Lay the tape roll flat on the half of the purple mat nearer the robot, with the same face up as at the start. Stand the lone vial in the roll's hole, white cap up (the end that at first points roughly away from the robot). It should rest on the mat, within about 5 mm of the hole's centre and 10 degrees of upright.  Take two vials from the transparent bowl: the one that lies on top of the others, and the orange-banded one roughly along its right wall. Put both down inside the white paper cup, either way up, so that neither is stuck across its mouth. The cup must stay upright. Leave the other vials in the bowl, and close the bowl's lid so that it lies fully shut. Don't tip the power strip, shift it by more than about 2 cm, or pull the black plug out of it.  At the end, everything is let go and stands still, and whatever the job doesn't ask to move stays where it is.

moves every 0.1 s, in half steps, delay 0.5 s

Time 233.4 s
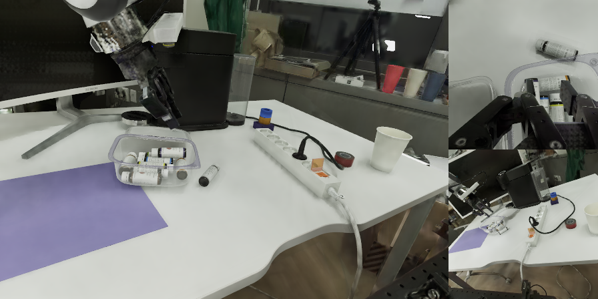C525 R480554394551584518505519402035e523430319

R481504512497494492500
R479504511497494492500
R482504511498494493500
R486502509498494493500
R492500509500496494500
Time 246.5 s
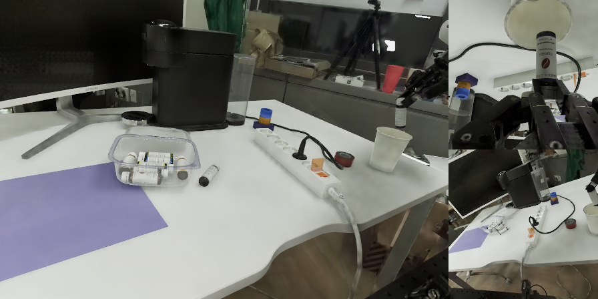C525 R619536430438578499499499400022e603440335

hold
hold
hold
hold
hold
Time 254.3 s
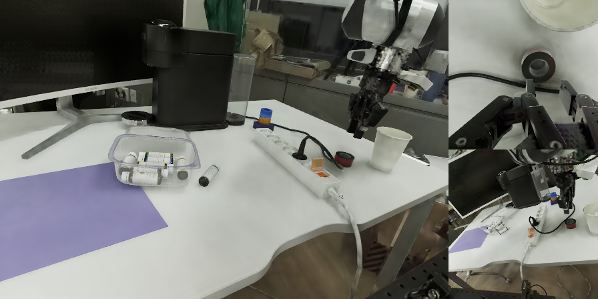C525 R596562430492600500508501400035e574429336

R514506508500502492500
R516506507500502492500
R514506508500502492500
R510506507501502493500
R504504507
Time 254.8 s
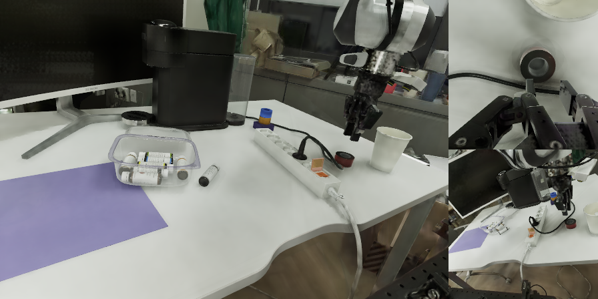C525 R594563430496600500509500400035e572429337

R500502506
R502500504
hold
hold
hold
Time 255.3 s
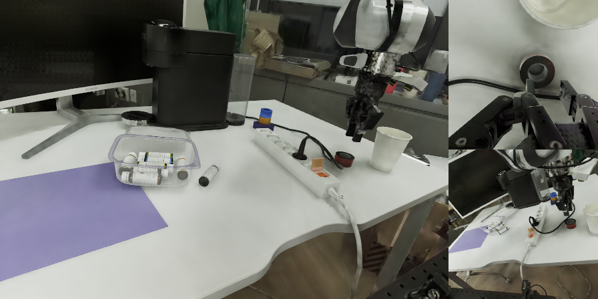C525 R596564430499600500508500400035e571430337

hold
hold
hold
R497528500499498501538
R497552500499498501538
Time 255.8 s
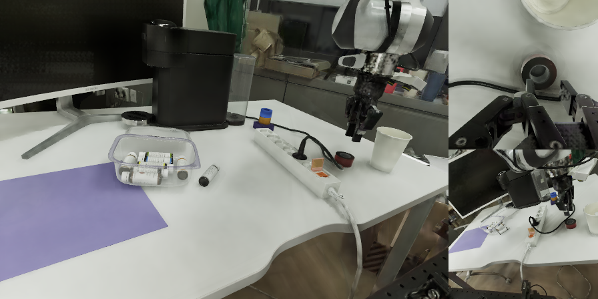C525 R596564431500600501507501400035e571430337

R496552502499498501535
R494556503500498500526
R495552506501498501517
R493546507501500501508
R495538506
R495532506
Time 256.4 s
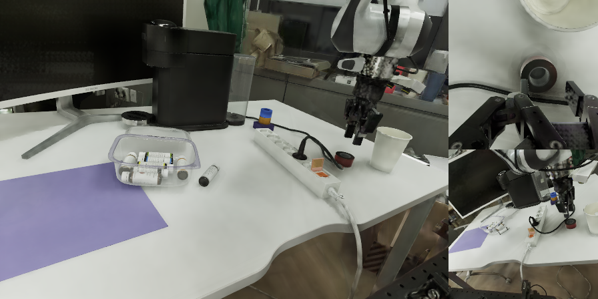C525 R596567430501600500507500400051e571432339

R495526506
R493522507
R492520506
R493520504
R493520504
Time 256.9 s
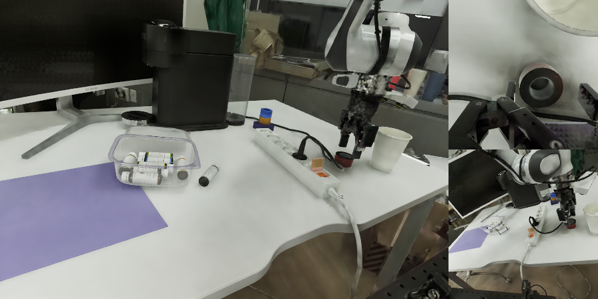C525 R596576430502600499508499400073e571437342

R495516506503502506500
R495510506503502506500
R493504504
R493502504
R493500504
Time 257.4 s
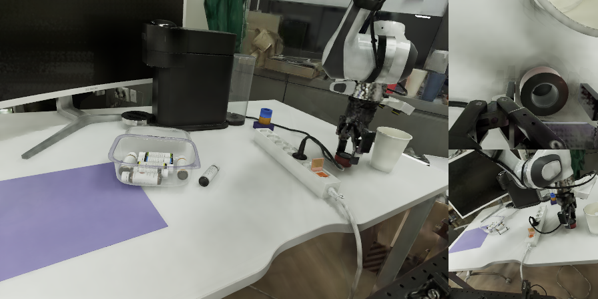C525 R596581430502600499509499400073e571440344

R494500503
R496500502
hold
hold
hold
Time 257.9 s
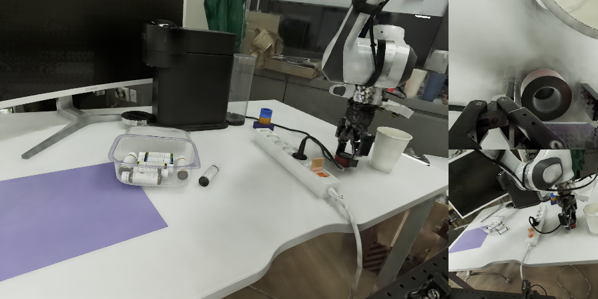C525 R596582430502600500508499400073e572441345

hold
hold
hold
R501498499500498500460
R501498499500498500460
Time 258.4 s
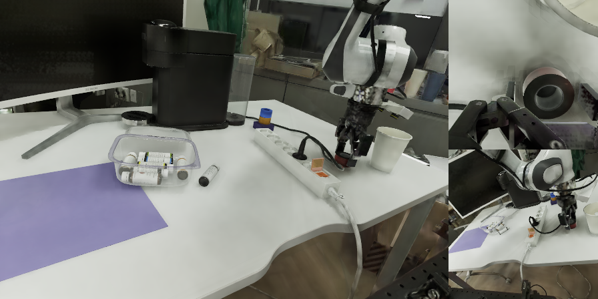C525 R596582431500600500507500400073e572441345

R501500499500498500460
R501500499499500499460
R501500499499500499460
R500500497499500499460
R500500497499500499460
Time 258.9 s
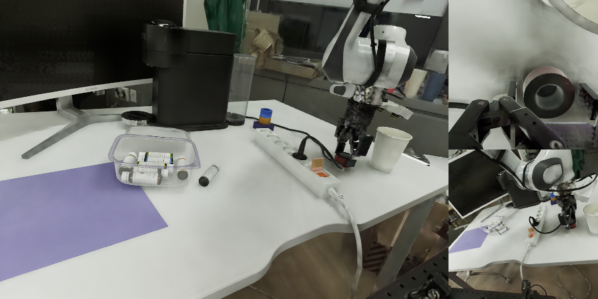C525 R595582431500600500508500400065e572441345

hold
hold
hold
hold
R500474497
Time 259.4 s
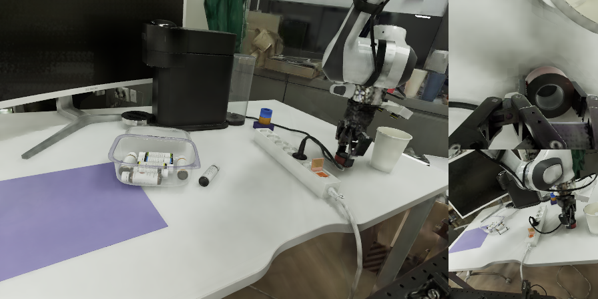C525 R595582431500600500508500400051e572440344

R500448497
R493420493500502500490
R488400486497504500490
R475392474497508500490
R466392463497512500490
R460396455497514497490
R459400450497514497490
R454406446497516497490
R453410445497516497490
R449418441497520497490
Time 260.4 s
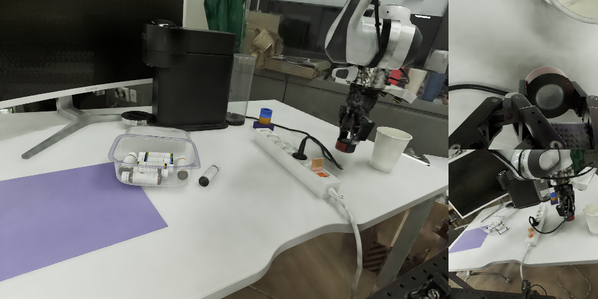C525 R594570432499600501507501400051e571434340

R444424437497520497490
R437436433499522499490
R431446430499524499490
R427460429499526499490
R427468429497526497490
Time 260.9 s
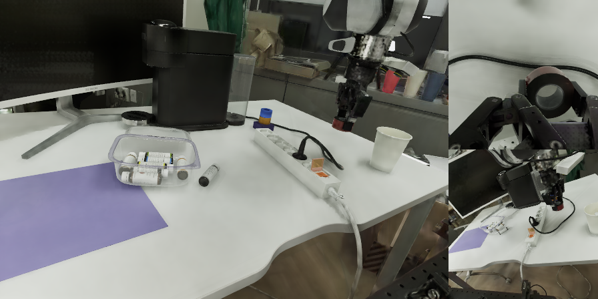C525 R585555428499600501500501400051e567423331

R426478430498526496490
R427484432500528497490
R427486434500528497490
R427488437503528497490
R427488440504526496490
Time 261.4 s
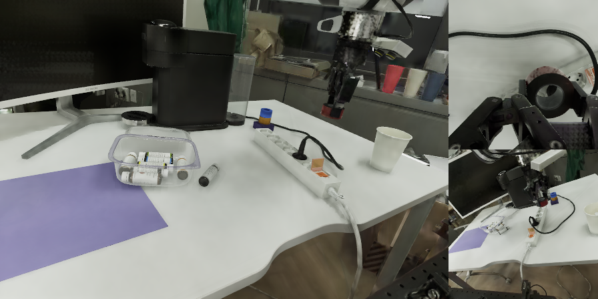C525 R571546420499600500487500401051e562415321

R427488440506526497490
R426488442504526498490
R426486442504526498490
R425486443504528498490
R425486443506528497490
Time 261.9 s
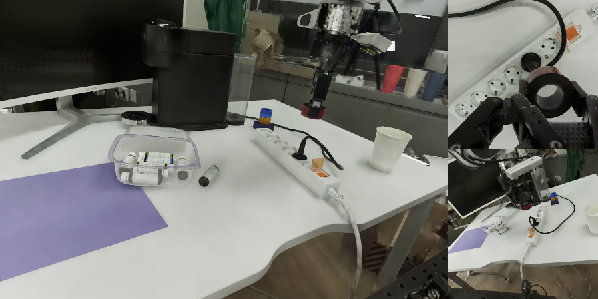C525 R556545409499600498472498404051e559411314

R423488445506526497490
R423488445504526498490
R425488446504526498490
R426488447504526498490
R426488447506526497490
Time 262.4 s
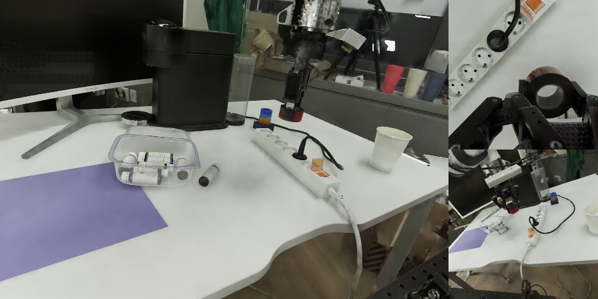C525 R540545400499600498457498410051e556408308

R426490447506526497490
R425490446504528498490
R425490446506528500490
R425490449506528500490
R426490450506526500490
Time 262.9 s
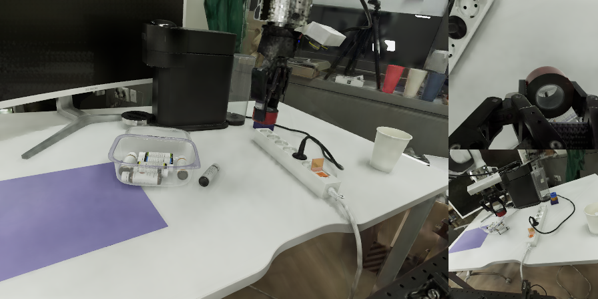C525 R525545390500600498444498417051e553406303

R426490450504526498490
R426490450504526498490
R426490450504526498490
R425490452504526498490
R426492453504526498490
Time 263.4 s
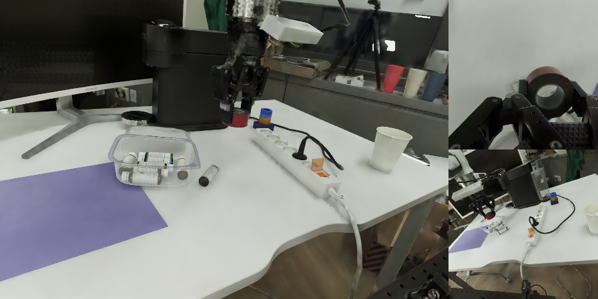C525 R509545380500600498432498427051e550405300

R424494456504526498490
R424502459504526498490
R424514461504526498490
R427534467504524498490
R430550473504524498490
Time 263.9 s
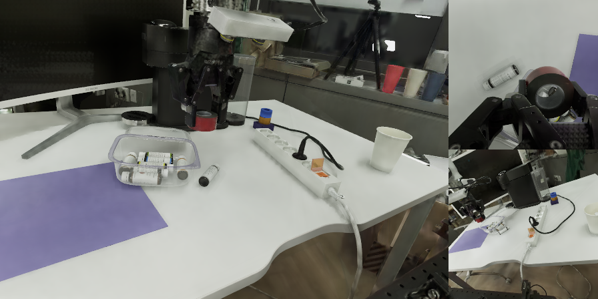C525 R494545370500600498422498438051e547405297

R438568478504520498490
R443580482504518498490
R450588486504516498490
R453592489501514499490
R456594492501514499490
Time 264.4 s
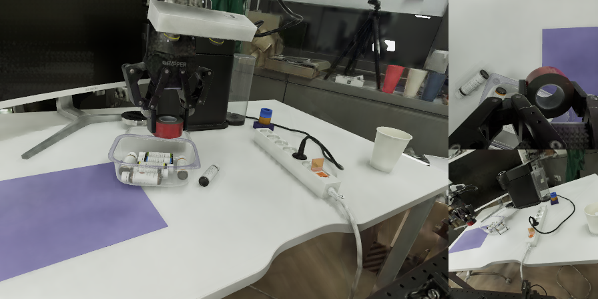C525 R480546361500600498413499450051e543406296

R459588494503512500490
R467568500503508500490
R473558502503506500490
R480550506503506500490
R483544509
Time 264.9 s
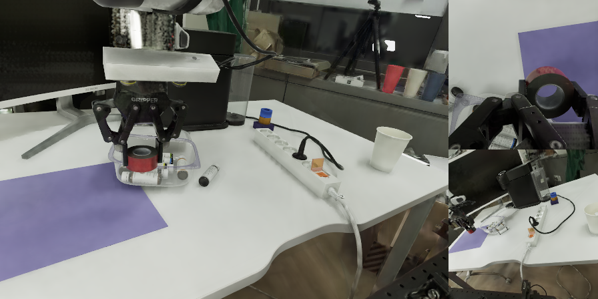C525 R472560355500600499409500458051e534412302

R488536507
R489532509
R490528507
R492524509
R493524507
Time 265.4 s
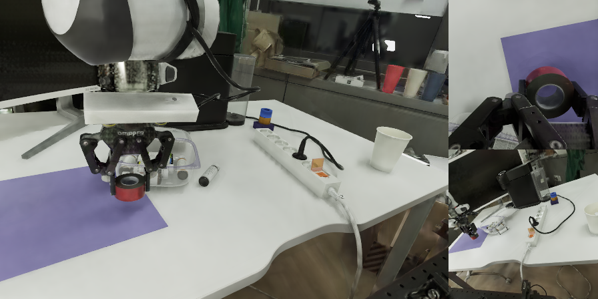C525 R468573353500600499408500462051e526419307

R493522507
R493522507
R493518507
R493512507
R495508509
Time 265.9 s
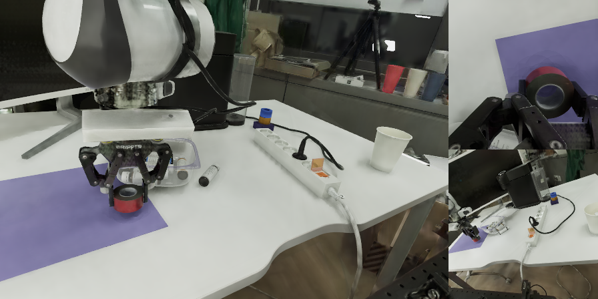C525 R467578353500600498407500463051e523423310

R495504509
R495502509
R496502507
R497502503
hold
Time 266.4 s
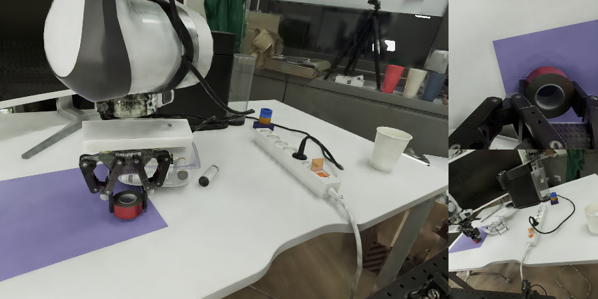C525 R467581353500600498407500463051e521425311

hold
hold
hold
hold
R500500500500500500517
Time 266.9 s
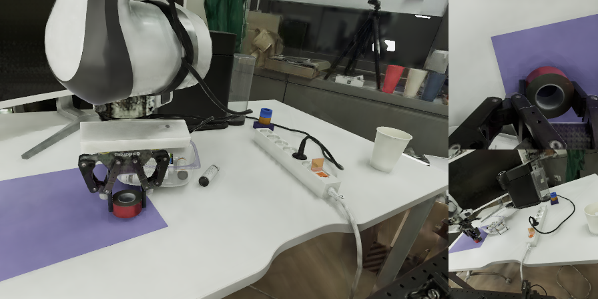C525 R466581354500600500407500463051e521425311

R500500500500500500517
R500500500500500500517
R500500500500500500512
hold
hold
hold
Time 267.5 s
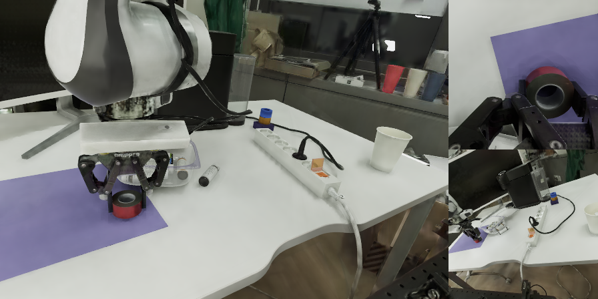C525 R466581354500600500407500464053e520425311

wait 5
R500474500
R501448501
R510422510497504500500
R523402516493510502500
R545402528489518503500
R559412536485524508500
R569424537480526509500
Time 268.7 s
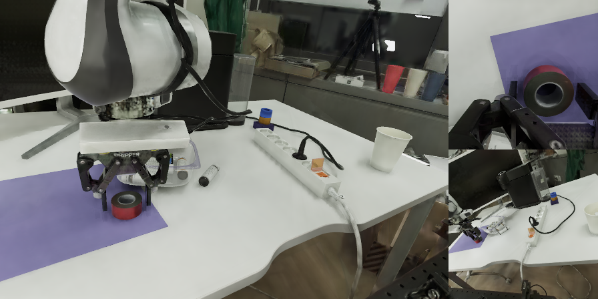C525 R466581355500600500407500464068e521425311

R571432536479526511500
R569442537478528512500
R564448538476528514500
R562462539475528512500
R559472545474528514500
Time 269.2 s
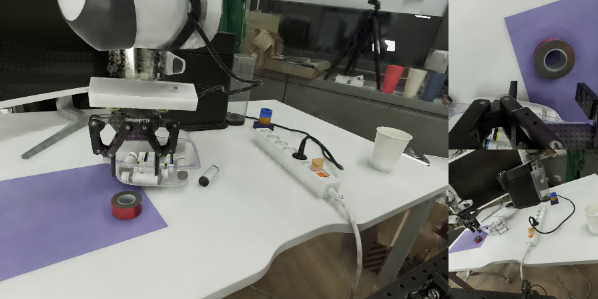C525 R469568362498600499404498473068e528418309

R555480549474530514500
R553486555472530512500
R551492559472530512500
R547498561472528512500
R528502543479520511500
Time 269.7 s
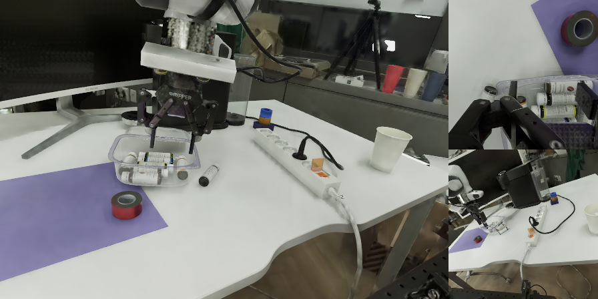C525 R483560374492599489401491495068e538415312

R521508536481516512500
R514510529482514511500
R512510528482514511500
R511508527485512510500
R506508522486510509500
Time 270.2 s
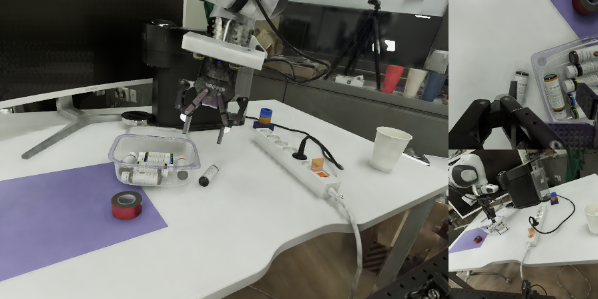C525 R496558385484596479402488517068e543416318

R502508516488508510500
R498506511489508509500
R496504510489506509500
R497504509489506509500
R497502509489506509500
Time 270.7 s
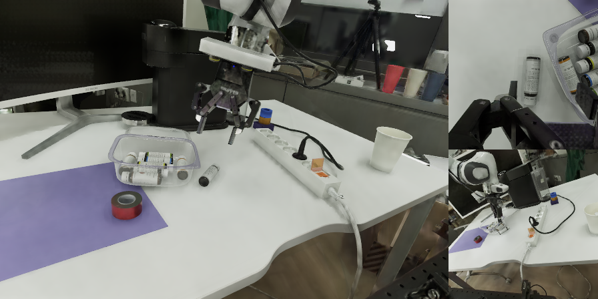C525 R502561391480594473405488528068e545420324

R497502509492508509500
R495500506492506509500
R490496502493504507500
R489494498493502507500
R487492496495502509500
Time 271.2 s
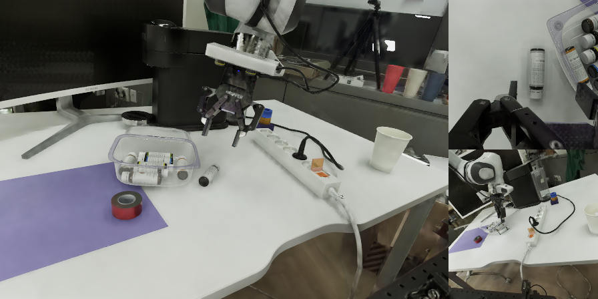C525 R504563394479593471406489532068e546423327

R487492496495502509500
R487492496495502509500
R490492496496500507500
R493496499497500506500
R494498497
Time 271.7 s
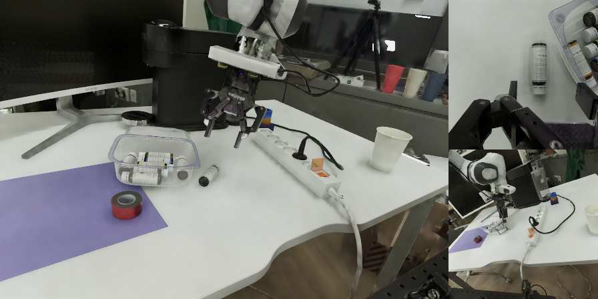C525 R505564396478593470407489534068e546425329

R496500499
hold
hold
hold
hold
